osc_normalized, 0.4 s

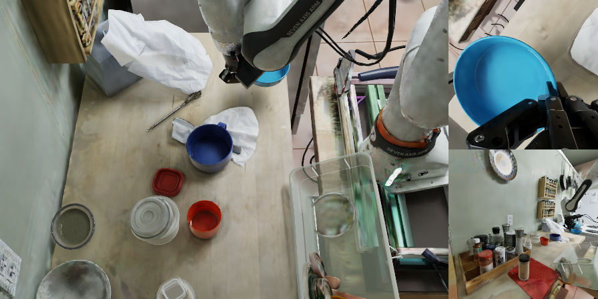R 325 -170 90, -21 -17 -96, 74 62 -27, 4. Camera 375 600 1012, 1 -53 -85, -100 -1 0

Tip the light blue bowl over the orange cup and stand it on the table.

[0.041, 0.238, 0.107, 0.004, 0.004, 0.128, 0.99]
